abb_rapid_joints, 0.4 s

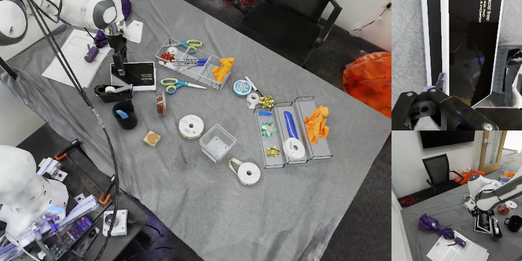R joints 35 39 -14 -101 4 123 -113, 547 204 79, -21 -20 -96, -70 -65 29, 88. Camera 166 -514 985, 35 29 -89, 64 -77 0
MoveAbsJ [35.0,38.8,-13.9,-101.0,3.9,122.9,-113.0], vmax, fine, tool0;
g_MoveTo 88.2;

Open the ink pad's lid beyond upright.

MoveAbsJ [35.6,33.0,-14.4,-105.0,2.7,122.2,-113.0], vmax, fine, tool0;
g_MoveTo 87.9;
